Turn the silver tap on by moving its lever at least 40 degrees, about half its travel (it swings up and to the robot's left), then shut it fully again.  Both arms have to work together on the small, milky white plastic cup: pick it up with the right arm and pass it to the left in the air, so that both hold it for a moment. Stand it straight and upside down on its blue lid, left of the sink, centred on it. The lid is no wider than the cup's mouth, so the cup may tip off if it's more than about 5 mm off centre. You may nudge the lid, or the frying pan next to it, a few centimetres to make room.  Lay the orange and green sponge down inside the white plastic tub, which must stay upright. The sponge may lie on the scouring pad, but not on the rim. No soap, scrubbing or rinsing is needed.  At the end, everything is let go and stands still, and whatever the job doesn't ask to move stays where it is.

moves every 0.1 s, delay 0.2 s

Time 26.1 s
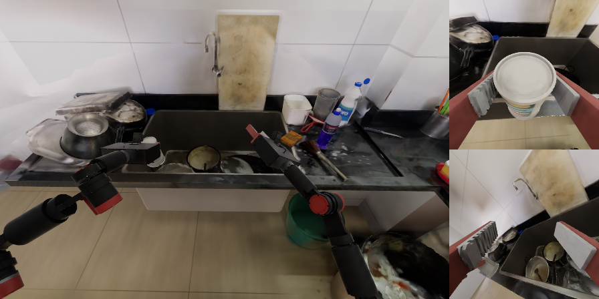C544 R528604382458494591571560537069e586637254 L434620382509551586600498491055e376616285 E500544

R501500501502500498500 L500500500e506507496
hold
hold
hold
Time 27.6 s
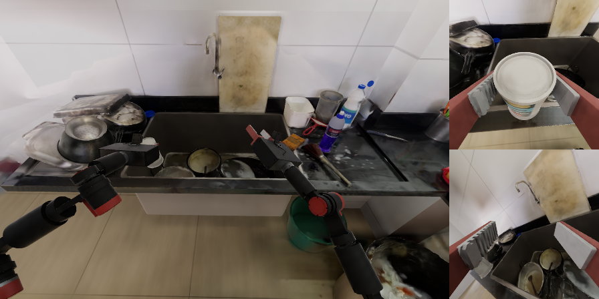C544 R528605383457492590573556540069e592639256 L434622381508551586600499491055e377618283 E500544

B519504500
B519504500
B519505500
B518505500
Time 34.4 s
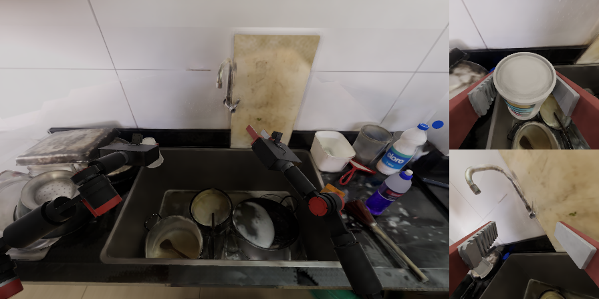C544 R531601384456492590573556540069e595635258 L436618382507551586600499492055e380615284 E500544

B518505500
B518505500
B518505500
B519504500
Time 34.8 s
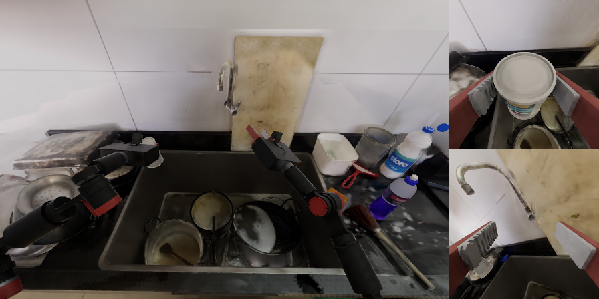C544 R527601384457492590573556540069e590635257 L432619382508551586600499491055e375615284 E500544

B519504499
B519504500
B518504500
B518504500
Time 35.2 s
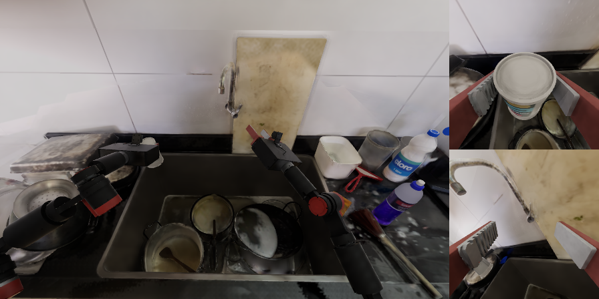C543 R527597385456492590572556540069e591632259 L432615382507551586600499492055e376611284 E500544

B518504500
B518504500
B518504500
B518504500
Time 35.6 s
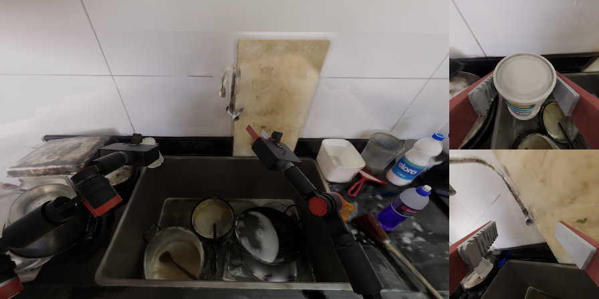C544 R526600383458492590573556539069e588634256 L431617382508551586600499491055e374613284 E500544

B518504500
B514503500
B509503500
hold
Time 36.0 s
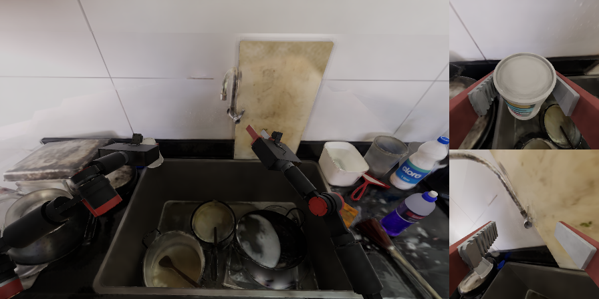C544 R526601385456492590573556540069e590636258 L432619383507551586600499492055e375615283 E500544

hold
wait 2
L498502503
L497505506
L495510513
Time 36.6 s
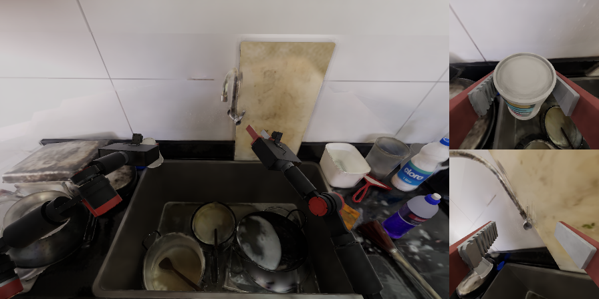C544 R526601384456492590573556540069e591636257 L432619382507550586600499492055e375615283 E500544

L492514519
L490516521499501499500
L490517521
L490516521e502501499
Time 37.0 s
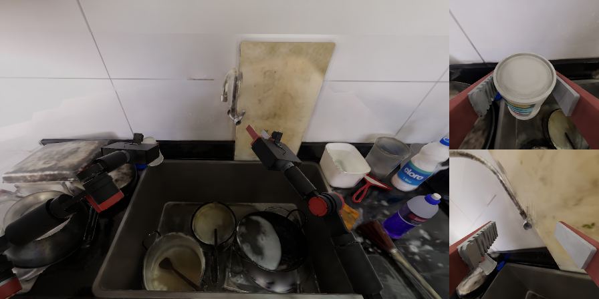C544 R526601384456492590573556540069e591636257 L429625389508551586600499491055e374615282 E500544

L491516521e504501501
L493513518
L494511514
L496507510
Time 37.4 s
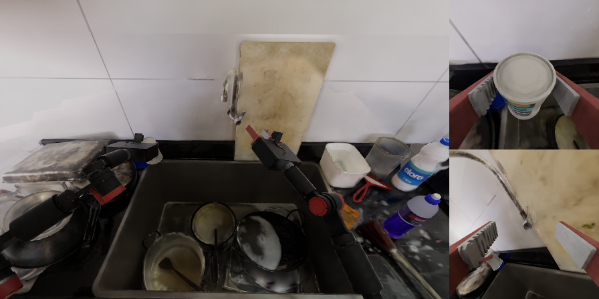C544 R526601384456492590573556540069e591636257 L424632397508552585600499492055e374615282 E500544

L497504506
L499501502
hold
hold
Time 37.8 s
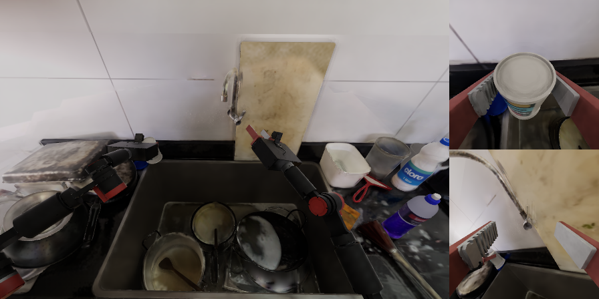C544 R526601384456492590573556540069e591636257 L423634400508551585600499491055e374614283 E500544

hold
L495501501499499500500
L490502502
L481504503500497500500
L474507504500496500500
L472509503499496500500
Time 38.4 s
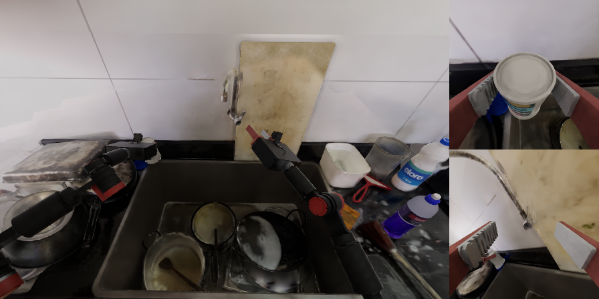C544 R526601384456492590573556540069e591636257 L419634401507552585600498493055e372614282 E500544

L472508503499496500500
L478510503500496500500
L483512503
L490514502
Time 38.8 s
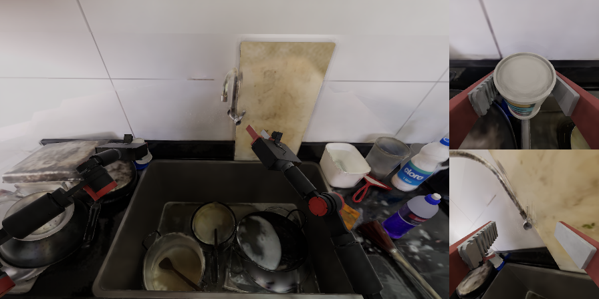C544 R526601384456492590573556540069e591636257 L408638402501552585600498499055e369614280 E500544

L494514502
L497510501
L498505500
L499502500
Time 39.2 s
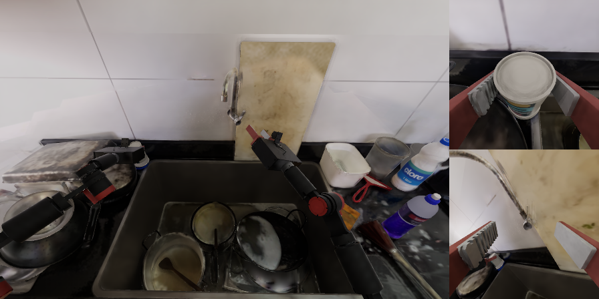C544 R526601384456492590573556540069e591636257 L405644403501552585600499500055e369615278 E500544

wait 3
L500501500
L500501500
L499502499
L499503499
L499504500
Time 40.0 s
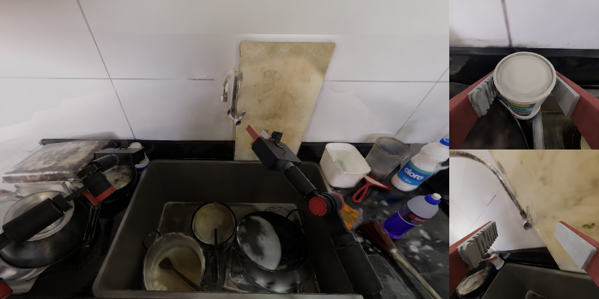C544 R526601384456492590573556540069e591636257 L404645403501552585600498500055e369615278 E500544

L499504500
L500504500
L500500500
L500500500
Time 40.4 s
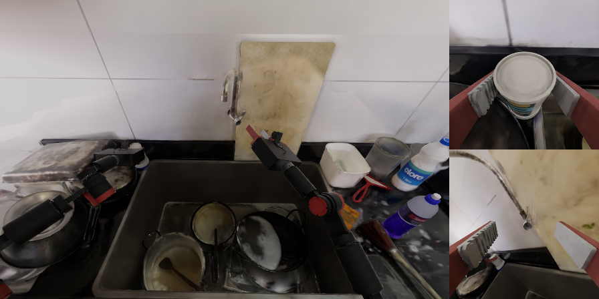C544 R526601384456492590573556540069e591636257 L404645403501551586600498500055e369615277 E500544

hold
hold
L500500500500500500515
L500500500500500500515
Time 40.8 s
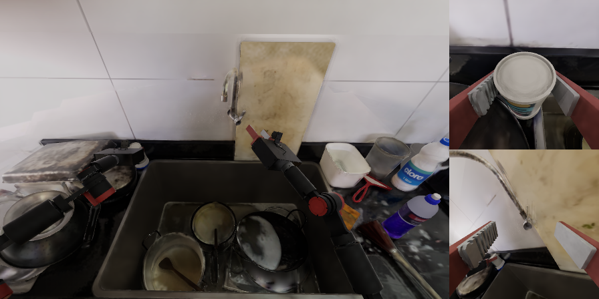C544 R526601384456492590573556540069e591636257 L404645403501551586600498500055e369615277 E500544

L500500500500500500509
hold
hold
hold
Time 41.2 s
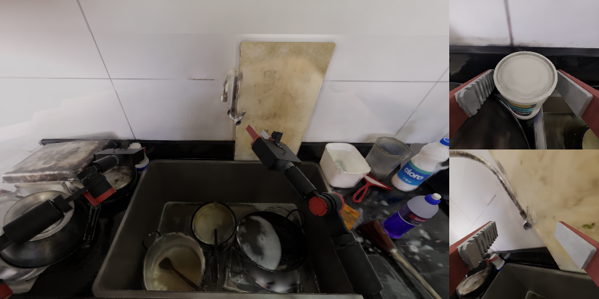C544 R526601384456492590573556540069e591636257 L404645403501551586600498500069e369615277 E500544

L500498497
L500495494
L500490489
L500486484
L500483481
L501482480
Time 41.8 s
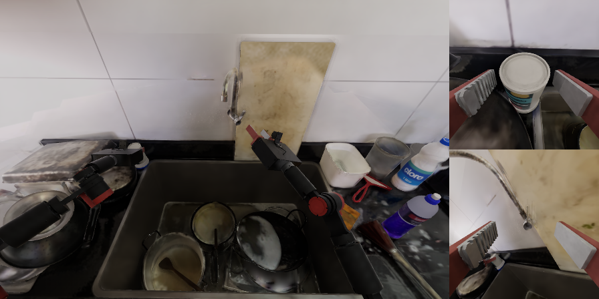C544 R526601384456492590573556540069e591636257 L404641399501551586600498500069e367615275 E500544

L503478479
L504475478
L506472477
L507471477
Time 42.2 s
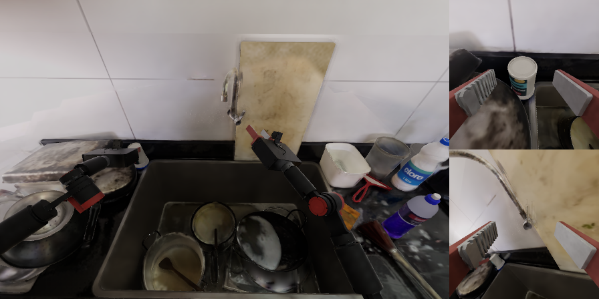C544 R526601384456492590573556540069e591636257 L405632390501551586600498500069e363614273 E500544

L507474480
L506478483
L504485489
L502491494e504502500
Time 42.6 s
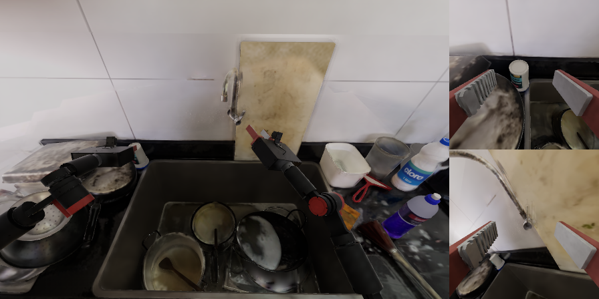C544 R526601384456492590573556540069e591636257 L408622381501552586600498500069e362613273 E500544

L501496497e504503499
hold
hold
hold
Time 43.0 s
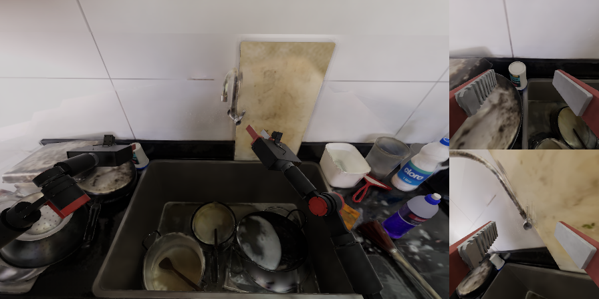C544 R526601384456492590573556540069e591635258 L409619380501552586600498500069e362613273 E500544

hold
R498500504500500500495
R497499508500500500495
R494499516500501500490
R491498522500501500490
R490497524500500500490
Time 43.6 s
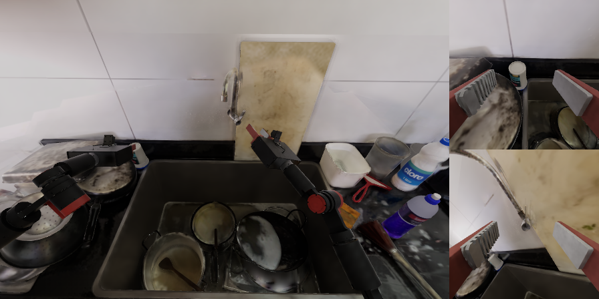C544 R525602388457492590573556539062e590634261 L409619380501552586600498500069e362613273 E500544

R490497524500500499490
R491498522501500499490
R491498520501500500490
R492497517500500500490
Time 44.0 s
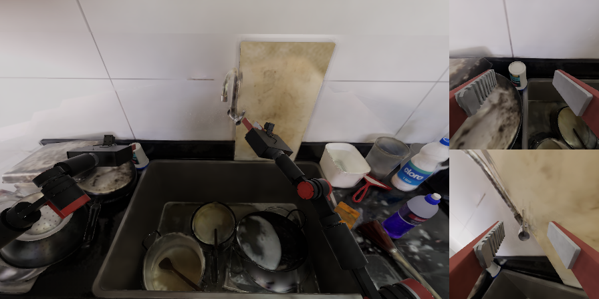C544 R521601397457493590574555540049e587631270 L409619380501552586600498500069e362613273 E500544

R493497516500500500490
R494497513500500500490
R495498511500500500490
R496498507500500500491
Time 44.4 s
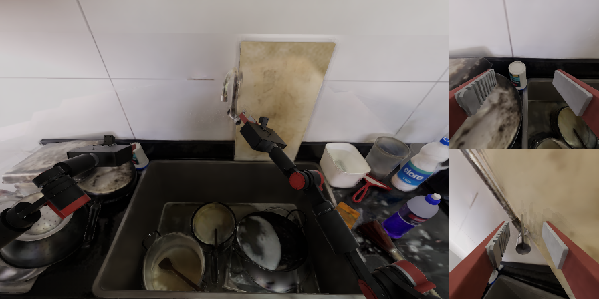C544 R518601404457493590574555539035e586628276 L409619380501552586600498500069e362613273 E500544

R498499504500500500494
R499499502
hold
hold
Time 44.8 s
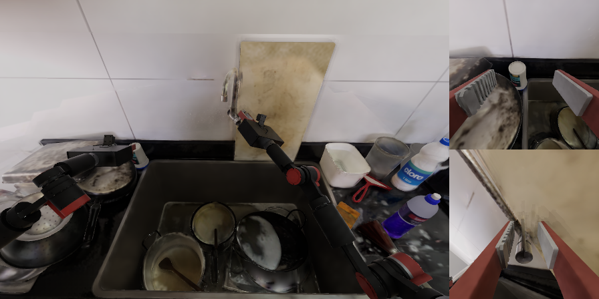C544 R517601406457493590574555540027e585626279 L409619380501552586600498500069e362613273 E500544

hold
R500497499500500501495
R500496499500500501495
R500498499500500500495
R499499500500500500495
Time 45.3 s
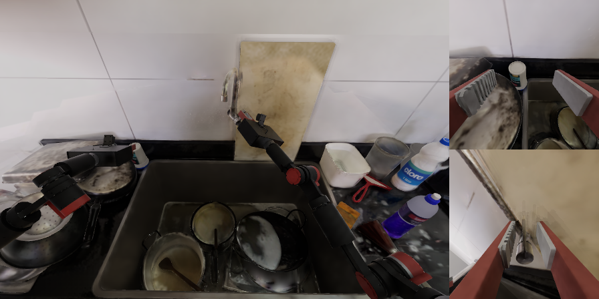C544 R517600406457492590573555540023e585626279 L409619380501552586600498500069e362613273 E500544

R499499500500500500495
R500500500500500500495
R501500500500500500495
R501500500500500500495
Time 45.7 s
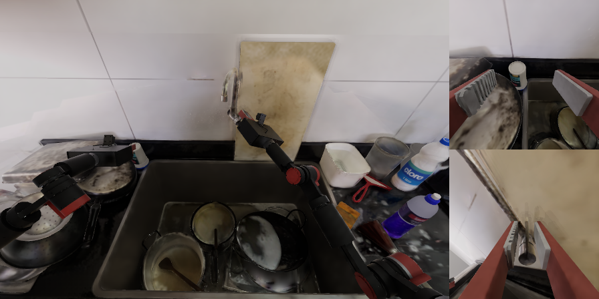C544 R516600406457492590573555540017e585626279 L409619380501552586600498500069e362613273 E500544

R500500500500500500495
R500499500500500500495
R500500500500500500495
R500500500500500500495
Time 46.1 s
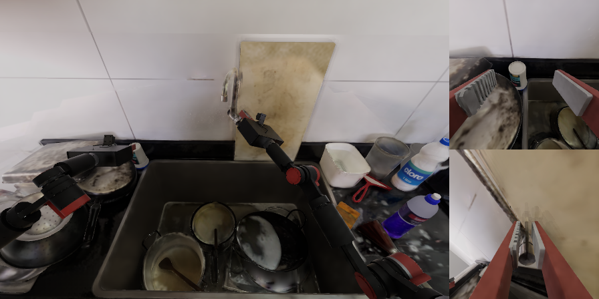C544 R516600406457492590573555540011e585626279 L409619380501552586600498500069e362613273 E500544

R500500500500500500495
R500500500500500500495
hold
hold
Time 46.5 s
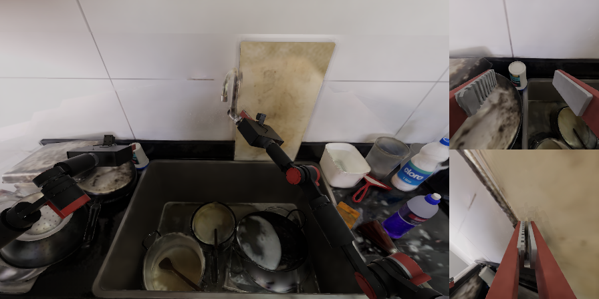C544 R517600406457492590574555540004e585626279 L409619380501552586600498500069e362613273 E500544

hold
R499499499502501496508
R497498499504501491500
R495497498507501484500
R494497497510502479500
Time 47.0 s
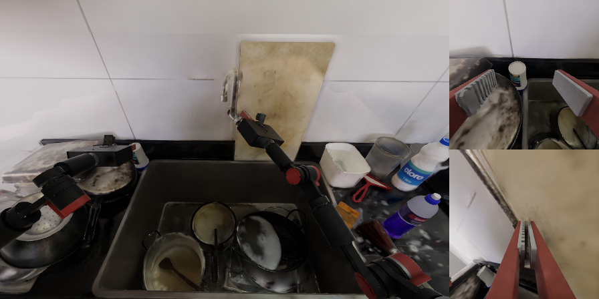C544 R516600406458492590576550540004e584626279 L409619380501552586600498500069e362613273 E500544

R493497496511502477500
R493498496511502477500
R493499497511502476500
R492499497512503476500
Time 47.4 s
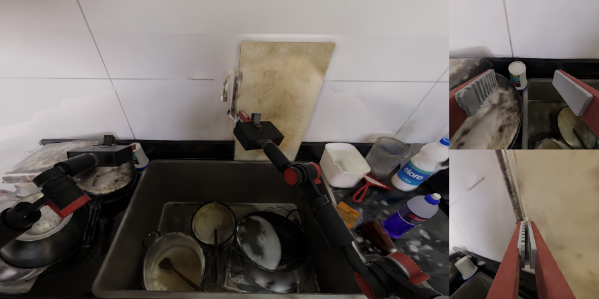C544 R514598404458492590588518543003e584626279 L409619380501552586600498500069e362613273 E500544

R492500497511503477500
R492501496510502478500
R494501497509501480500
R495501498508501483500
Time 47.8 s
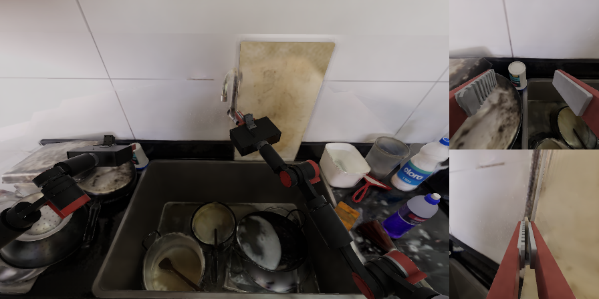C544 R511598403458491590590481540003e583626279 L409619380501552586600498500069e362613273 E500544

R497501499506501488500
R498501499504501492500
R499501499502501495500
hold
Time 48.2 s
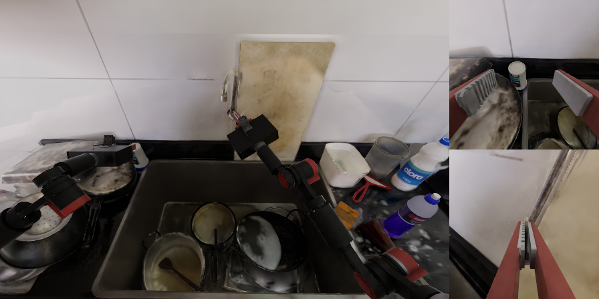C544 R509599402458491590586463536003e584626280 L409619380501552586600498500069e362613273 E500544

hold
hold
hold
R501500501498499503500
R502499502496499508500
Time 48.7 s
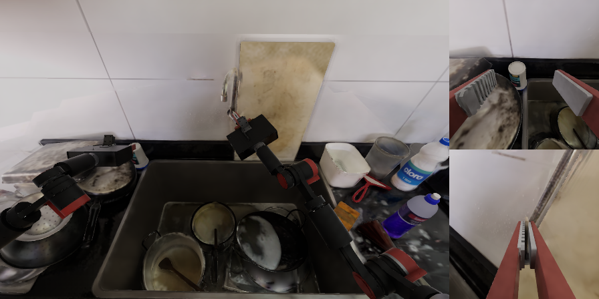C544 R509599402458491590585461536003e584626280 L409619380501552586600498500069e362613273 E500544

R504498502493498515500
R506499503490498519500
R508499503489498522500
R508499503489498523500
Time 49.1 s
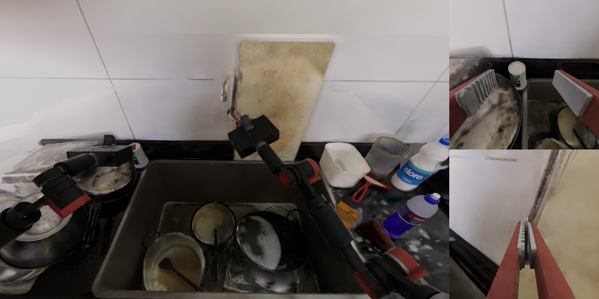C544 R510598403457492590589481541003e584626280 L409619380501552586600498500069e362613273 E500544

R508500504489498523500
R508500504489498523500
R507501504490498523500
R507502503490498523500
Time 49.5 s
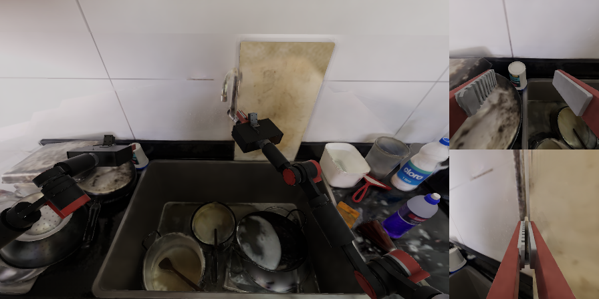C544 R514598404457493590588519544003e585626280 L409619380501552586600498500069e362613273 E500544

R507502503490498520500
R505502503491498518500
R504502502493499515500
R503502501495499511500
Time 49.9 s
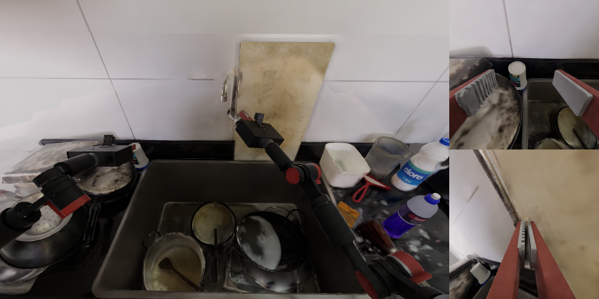C544 R516600406457493590576551541003e585626279 L409619380501552586600498500069e362613273 E500544

R502501501496499508500
R502501501497500506500
R501500501498500504500
hold
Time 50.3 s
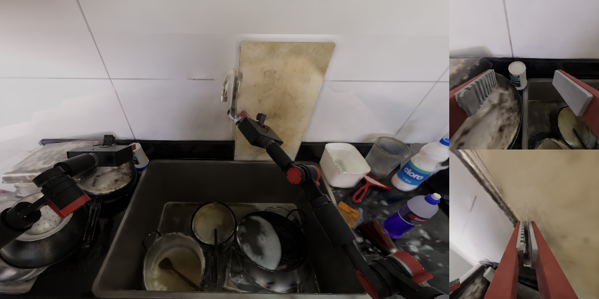C544 R516600406456492590569560539005e586626279 L409619380501552586600498500069e362613273 E500544

hold
R500500500499500502508
R500500500499500502523
R500500500500500501522
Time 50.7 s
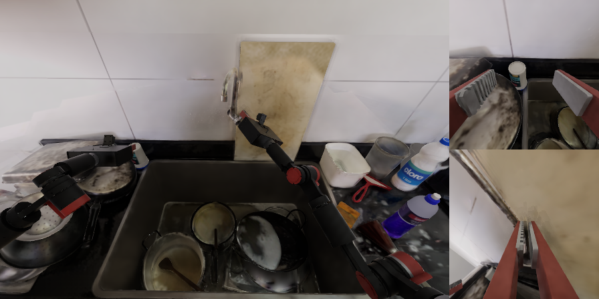C544 R516600406456492590568562539005e586626279 L409619380501552586600498500069e362613273 E500544

R500500500501500500514
hold
hold
hold
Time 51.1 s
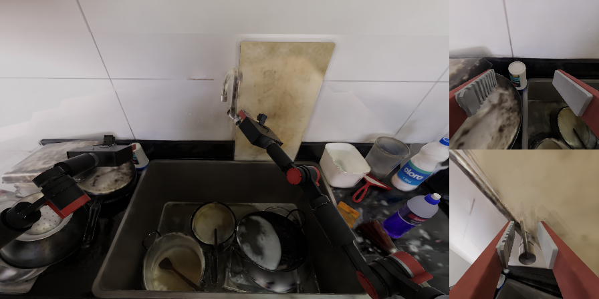C544 R517600406457492590568563538027e586626279 L409619380501552586600498500069e362613273 E500544

hold
R502500495
R505501490
R511503481498500499500
R516504473498501498500
R526509468492504495506
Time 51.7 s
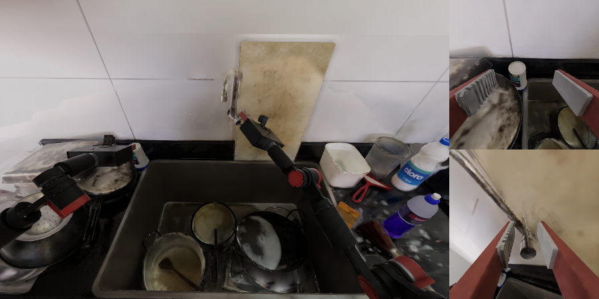C544 R519600402456493590568563538027e585629273 L409619380501552586600498500069e362613273 E500544

R535514464486506492506
R545518461481508490510
R551519459477509487507
R553519459476510486510
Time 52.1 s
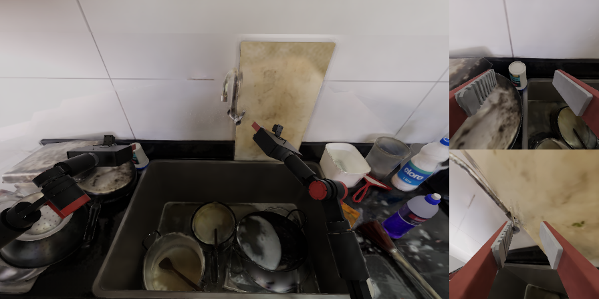C544 R534606387464514592577560521037e577632261 L409619380501552586600498500069e362613273 E500544

R553518459477510486507
R553517458476510486511
R553516458476510487508
R553515459477510487510
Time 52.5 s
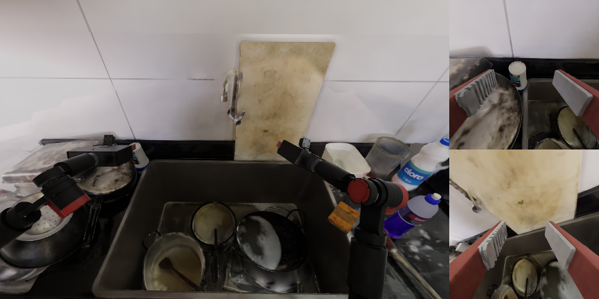C544 R557615369485553584590543489051e571630261 L409619380501552586600498500069e362613273 E500544

R553515459477510486507
R552517460478511486510
R551518460479512487508
R546528461484519492505
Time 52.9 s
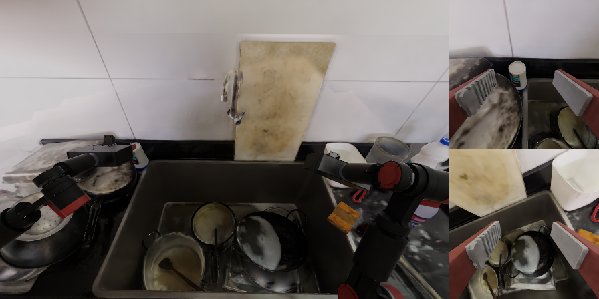C544 R580623352510579561592517464065e573627271 L409619380501552586600498500069e362613273 E500544

R542536464490525495500
R533542469495524497500
R527544474498524499500e495515457
R517540485499514500500e495511463
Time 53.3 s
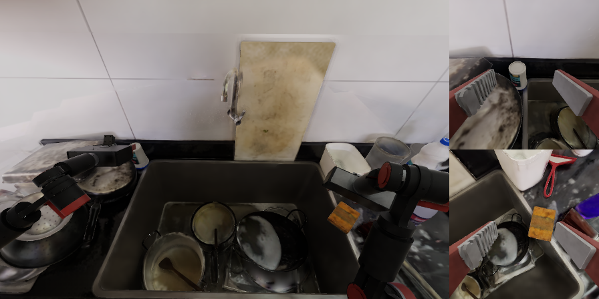C544 R598637337532586540576502435069e578630267 L409619380501552586600498500069e362613273 E500544

R508535495499505500500
R504523500
R502514501
R501506501
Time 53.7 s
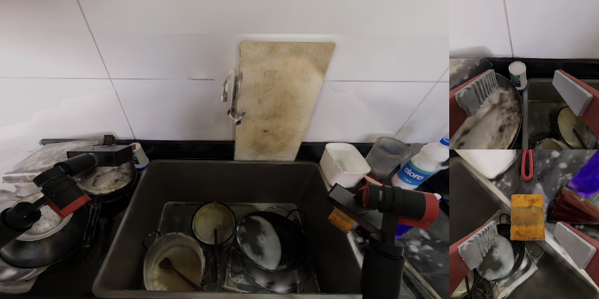C544 R603652333538586534566500425069e577634256 L409619380501552586600498500069e362613273 E500544

hold
hold
hold
R501502501
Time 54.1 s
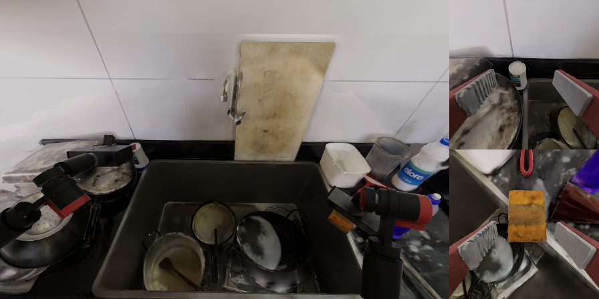C544 R603653333538586534566501425069e578634253 L409619380501552586600498500069e362613273 E500544

R502505502501500499500
R504511502
R505515503501499498500
R504514502
R504513501
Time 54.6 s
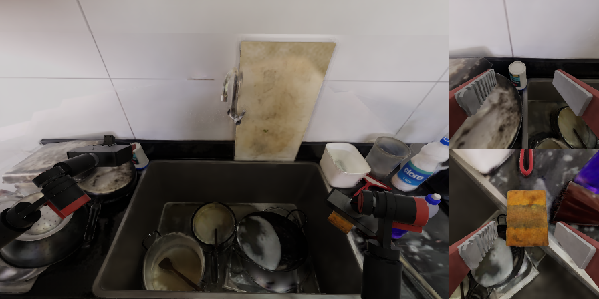C544 R605657334539585535566501425069e579635251 L409619380501552586600498500069e362613273 E500544

R502512502
R502512502
R501510501
R501508500
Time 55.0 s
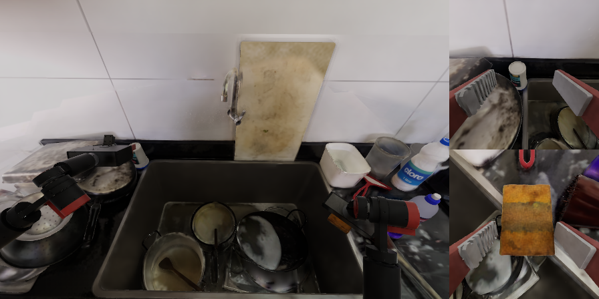C544 R606662335539585536567500426069e580636248 L409619380501552586600498500069e362613273 E500544

R501505501
R501503501
R500501500500500500495
R500500500500500500495
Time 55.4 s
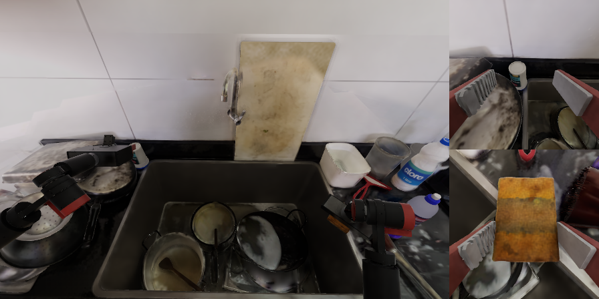C544 R606665335539585536567500426069e581636247 L409619380501552586600498500069e362613273 E500544

R500500500500500500495
hold
hold
hold
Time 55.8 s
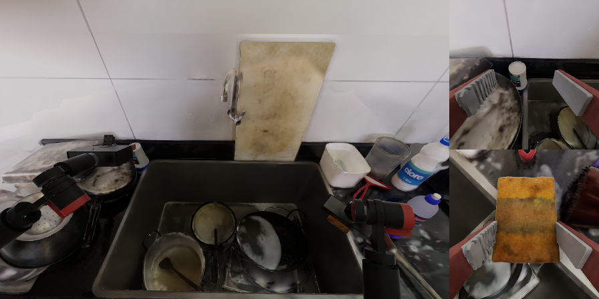C544 R606665335539585536567500426064e581636247 L409619380501552586600498500069e362613273 E500544

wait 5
R500491502
R501482503
R502465506
R503453508
R503448511
